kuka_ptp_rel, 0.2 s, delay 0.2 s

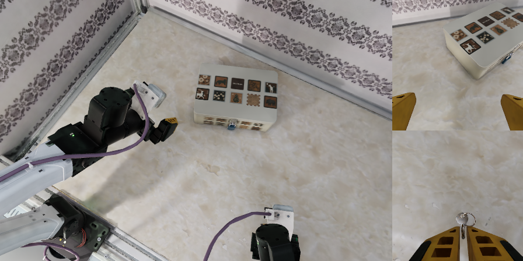R joints 42 68 39 -33 18 13, 241 -163 88, 55 6 -83, 36 -92 17, 4. L joints -11 71 40 -4 5 3, 362 227 150, 79 -21 -57, -26 -97 0, 91. Camera 164 12 752, 30 16 -94, 49 -87 1

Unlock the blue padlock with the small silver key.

R: PTP_REL {A1 1.54, A2 0.08, A3 -2.01, A4 6.63, A5 0.28, A6 -7.20}
R: GRIP(1.2)
L: PTP_REL {A1 -1.69, A2 3.06, A3 4.72, A4 -5.98, A5 4.48, A6 2.08}
L: GRIP(72.2)
